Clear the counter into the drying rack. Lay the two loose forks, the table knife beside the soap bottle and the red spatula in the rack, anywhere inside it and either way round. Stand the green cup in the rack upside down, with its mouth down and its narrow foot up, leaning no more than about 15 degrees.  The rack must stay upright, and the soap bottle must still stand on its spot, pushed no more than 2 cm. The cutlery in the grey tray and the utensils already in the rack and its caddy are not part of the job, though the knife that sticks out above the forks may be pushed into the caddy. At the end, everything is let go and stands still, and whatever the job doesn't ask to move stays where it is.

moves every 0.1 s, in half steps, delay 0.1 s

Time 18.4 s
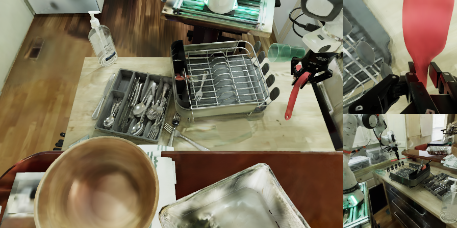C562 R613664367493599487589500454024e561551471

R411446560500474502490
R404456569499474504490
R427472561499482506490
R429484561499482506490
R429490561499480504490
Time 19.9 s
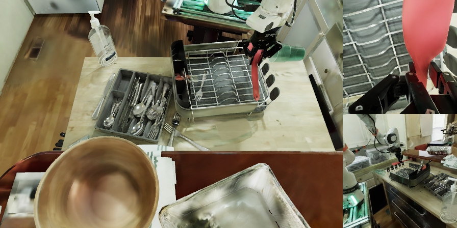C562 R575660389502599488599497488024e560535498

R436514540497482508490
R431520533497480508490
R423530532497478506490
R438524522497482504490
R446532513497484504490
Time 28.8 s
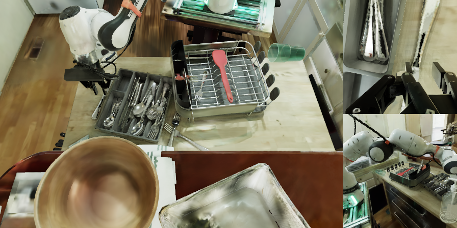C562 R422696378503598479400503503032e505599471

R509516493495502491500
R507510495495502491500
R507504495497502494500
R507502495497502494500
R507500495497502494500
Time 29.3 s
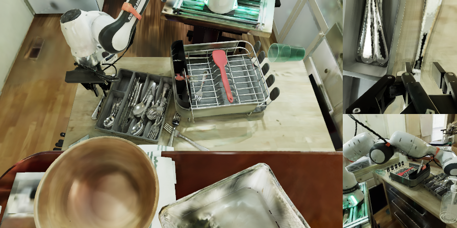C562 R422698378503598478400504503032e505601470

R509500495497502494500
R508502499497500494500
R506502501
hold
hold
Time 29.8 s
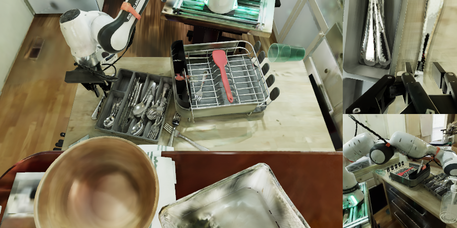C562 R423698377505597477400507505032e505602470

hold
hold
R494506499500500500500
R490514499500504498500
R488518496
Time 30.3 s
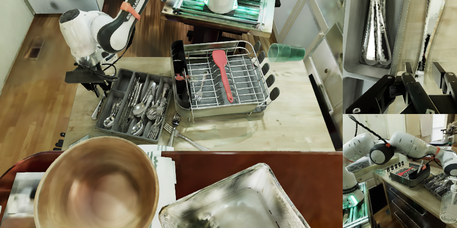C562 R423698377506597477400507504032e505603470

R490520497
R492520497
R494518497
R496514497
R496514497
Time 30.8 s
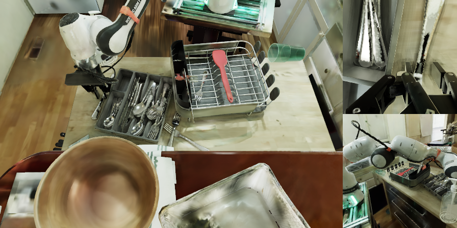C562 R422701377506597477400508504032e505608470

R498514498500504500468
R498514500502504500468
R500514500502504500471
R504514501502504500481
R504514501502504500487
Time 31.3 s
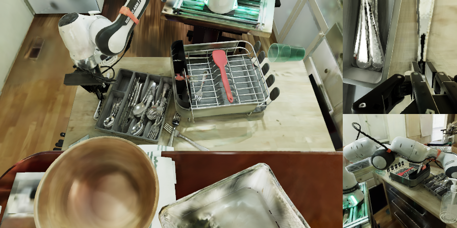C562 R421701377506597477400507504013e505609470

R504514501502504500487
R504514501502504500487
R504514501
R504514501
R504514501
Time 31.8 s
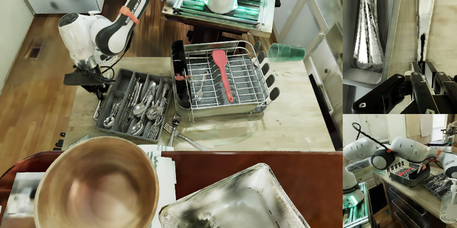C562 R421701377506597477400508505013e505609470

R504514501
R502484502
R500454502
R509418505
R517382508
R548352515500498500490
R579336525498498498490
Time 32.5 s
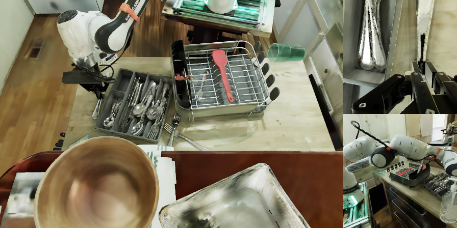C562 R422694375505597476400507505013e506602470

R575370529
R602380538501498496490
R619390545498496498490
R599416540
R576436537
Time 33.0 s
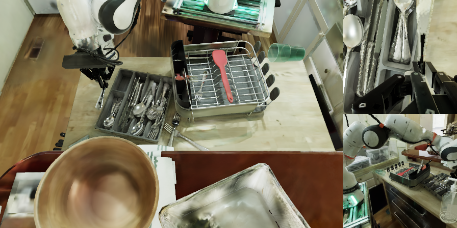C562 R433676376507597475400508504013e511581473

R550454533
R531468526
R523480521
R522488519
R518500515
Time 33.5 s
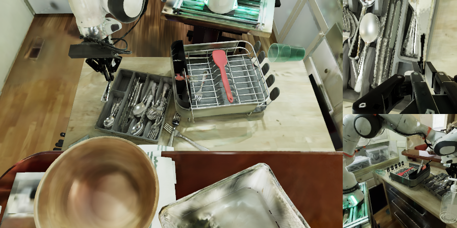C562 R439669378505596474400507504013e515569476

R513506510
R506510503
R500508498
R497504494
R495500493
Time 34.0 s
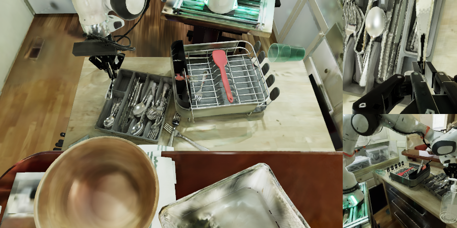C562 R441669381507596474400508503013e516567478

R495500493
R493500493
R493500493
R493500493
R495502493
R495502495
R497504495
R496506497
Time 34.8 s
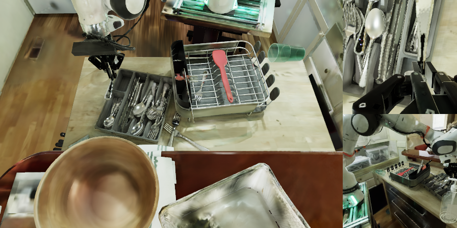C562 R441669380506596474400507503013e516567478

R498504498
hold
hold
hold
R504498503
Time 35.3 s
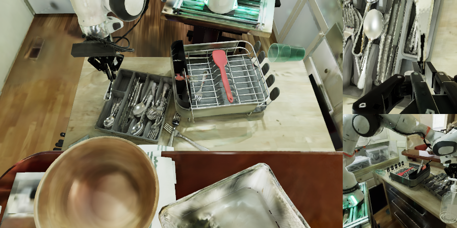C562 R440669379506596474400507503013e516568477

R504498503
R504500503
R504500503
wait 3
R538476505500496500490
R572454508500492502490
R611430513500488502490
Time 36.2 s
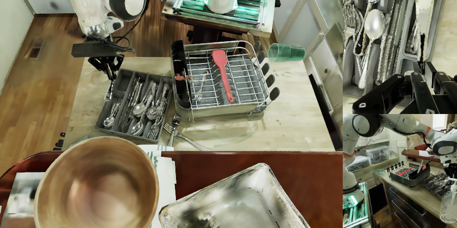C562 R442668379507596474400508502013e518565478

R640412524499484504490
R653404533499484504490
R614430538499488504490
R613434544499488506490
R615438546497488506490
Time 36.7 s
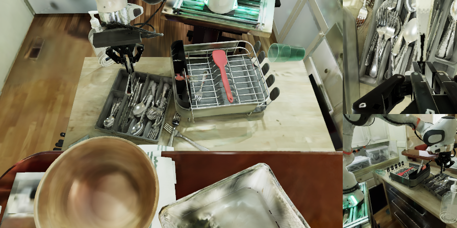C562 R464653378510596475401508493013e529552483

R629432544497486506490
R626432540497486508490
R616436538497488508490
R604446537497490508490
R576464535497494506490
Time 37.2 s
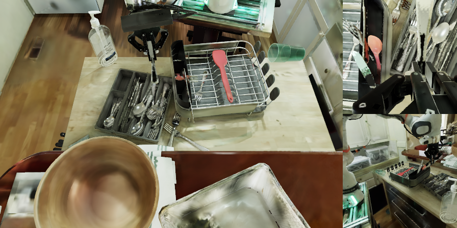C562 R485641380511596475402507483013e541542491

R572472532497494506490
R577474529497494506490
R585472526497492506490
R572476522497494506490
R576486521497494506490
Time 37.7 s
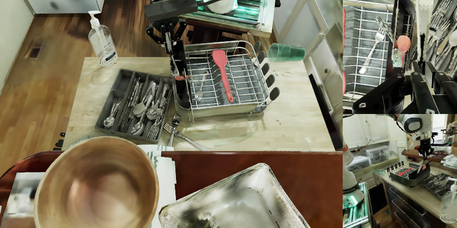C562 R498636382511596475403506477013e548537497

R582496521497496506490
R590504519497496506490
R572506516495498505490
R571520514497498506490
R567534513497496506490
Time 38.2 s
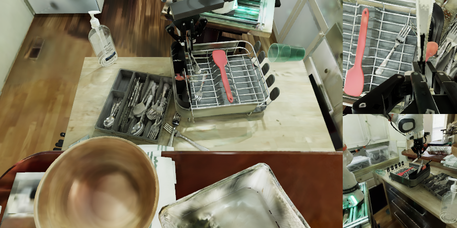C562 R515636383512596476405505471013e554535501

R571546512497496506490
R557540510497498506490
R553548511497498506490
R547556513497498506490
R549570513499498506490
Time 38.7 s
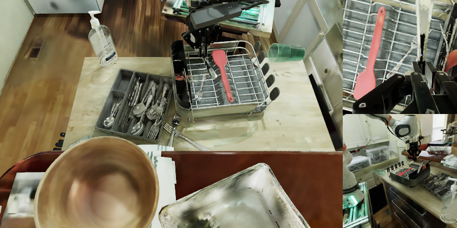C562 R526644383513596477406504466013e556535501

R539560509
R533570509499498504490
R527578508
R525588510499498504490
R519576509
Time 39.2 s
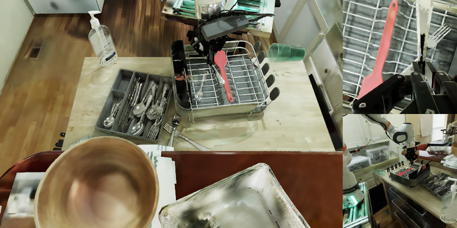C562 R534657386513597479407504464013e556536498

R517580508499496504490
R515582510499496506490
R512588512501494506490
R511576512501494506490
R505570511499494506490
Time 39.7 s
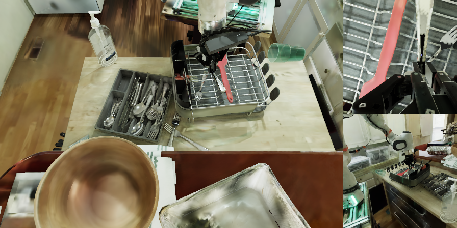C562 R538670388514597481407506463013e553538492

R497560508497496506490
R495554507497496506490
R495546507497496506490
R493540505497496506490
R493532505497496506490
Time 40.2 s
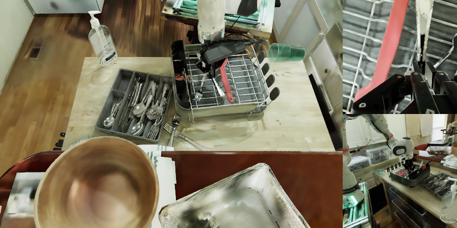C562 R539680389514597482408506462013e551542486

R493528505497496506490
R493524505497496506490
R495526507497496506490
R497528510497496506490
R499526510499496506490
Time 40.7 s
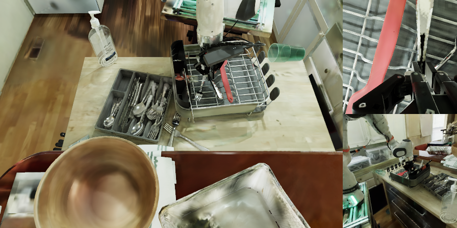C562 R538684389514597482408506462013e549543484

R499522510499496506514
R501516510499496504513
R503514510499494504513
R501510508499496506500
R499508508499496506500
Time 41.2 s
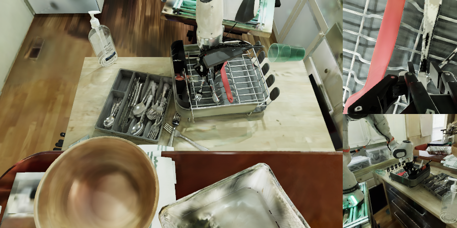C562 R538686389514597482408506462026e549544483

R497506506497496506500
R497504506
R495502503
hold
hold
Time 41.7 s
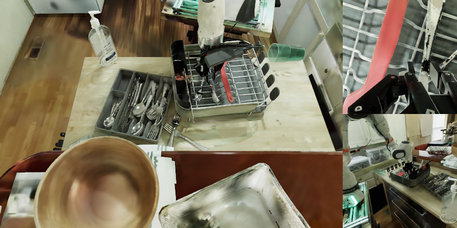C562 R538687390512598481408503460026e549544483

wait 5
R498466500
R496434499500502500500
R487390490502508500500
R482356483504514499500
R472336468506522499500
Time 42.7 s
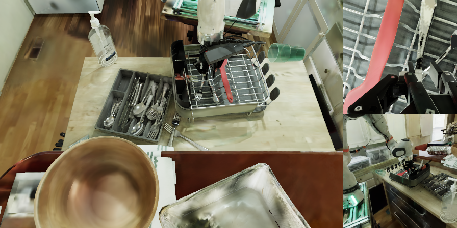C562 R536678388510597480408502462026e551541487

R468332457506526499500
R456348441508528499500
R445366430508530497500
R438408425508528497500
R436442422509526495500
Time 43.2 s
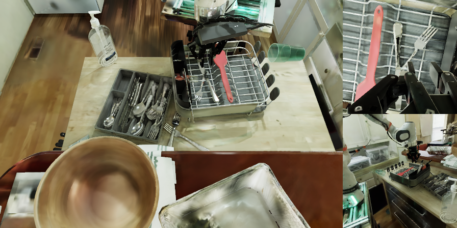C562 R527648379506598480403501476026e554537494

R436472420509524493500
R453494431509518493500
R452512427507518493500
R450522422507518495500
R443526417507518495500
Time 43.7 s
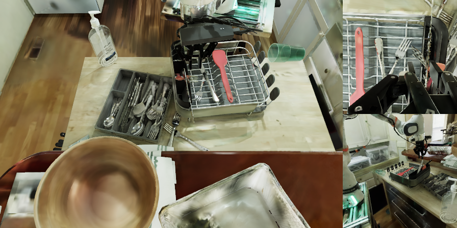C562 R516644368505598481401503488026e550542487

R454522427507516495500
R454532427507516495500
R454540425507518495500e478570414
R450548420507518495500e480580408
R463544430505516495500
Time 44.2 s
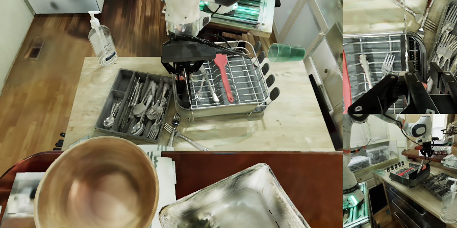C562 R505649358504598483400503497026e545550476

R467550429505516493500
R467556429503516492500
R462562426503518490500
R471554435503516490500e490590428
R471562435503516490500e492598428
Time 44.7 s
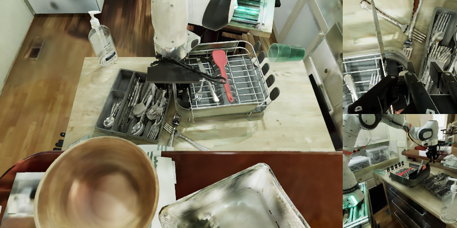C562 R497658348503599484400504506026e542562465

R473566434503516492500
R474572428501516494500
R480564439501514494500
R488572440501514496500
R498576439503516496500e501622446
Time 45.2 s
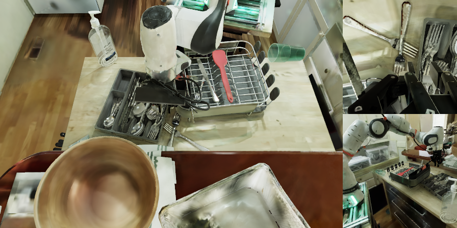C562 R491670340502599485401504514026e540577455

R505584436503518496500e505636446
R510570445502514498500
R526576447500512500500
R532576456500512500500
R534572462500512500500
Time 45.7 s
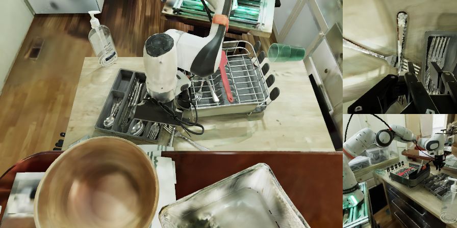C562 R492683333499599486402503522026e542593449

R528556470500510500500
R527550478500506500500
R526544485
R524540489
R519536493499504496500
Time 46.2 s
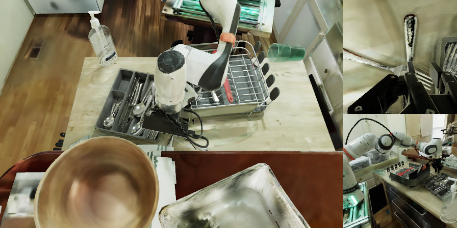C562 R495691330497599487403500524026e546601446

R518532490499506496500e513534494
R518530490499506496500e515534492
R519530491
R525532493
R525532495
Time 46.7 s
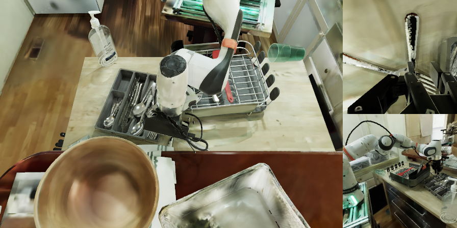C562 R496694330496599487404500527026e548603445

R519526495
R515520494499500494500
R513514492497500494500
R513512492497500494500
R513512492
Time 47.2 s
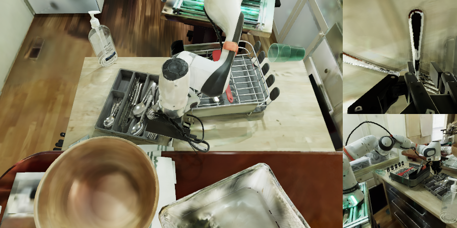C562 R497697330496599487404500527026e548605445

R513512492
R509512493
R505508495
R503506496
hold
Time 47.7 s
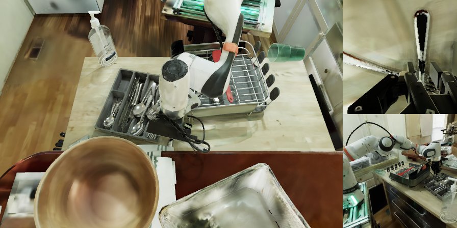C562 R499698329498599486404502527026e548606445

hold
R498498502
R498498502
R500498502
R504498503
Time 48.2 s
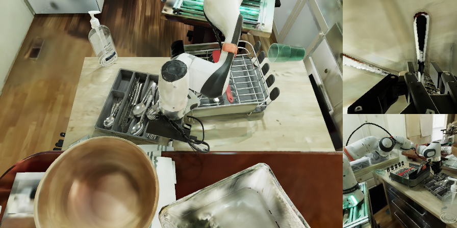C562 R498698329498599486404502527026e548607445

R504500503
R504500503
R504500503
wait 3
R500508498502498502500
R499518494501496504500
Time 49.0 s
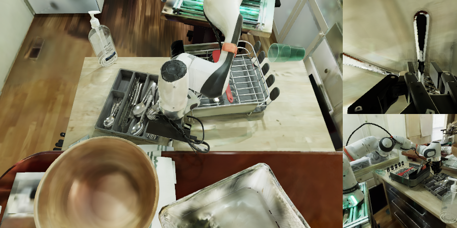C562 R498698329499599486404502527026e547607445

R497522492
R493524493
R490522497
R488520498
R490516499e498530500
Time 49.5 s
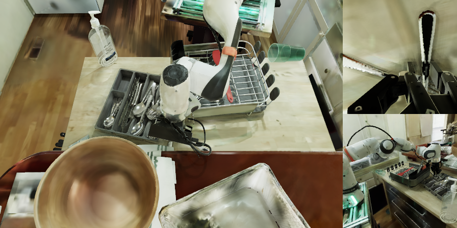C562 R499702328499599487403502525026e547610445

R500500500500500500500
hold
hold
hold
hold
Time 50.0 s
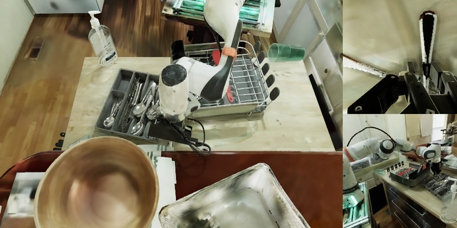C562 R500702328500599486403503525026e547612445

Re496494501
Re494494501
hold
hold
hold
